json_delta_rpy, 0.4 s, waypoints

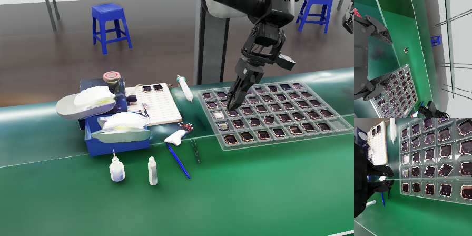R 419 -134 105, 0 -33 -94, 100 -2 1, 7. L 267 459 247, 76 -28 -59, -36 -93 -2, 92. Camera 1150 -482 650, -78 18 -60, 22 98 0

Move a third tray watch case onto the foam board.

{"right": {"position": {"x": -18.4, "y": 111.0, "z": -56.9}, "rotation": {"roll": 22.9, "pitch": -1.2, "yaw": -11.1}, "grip": 0.08}}
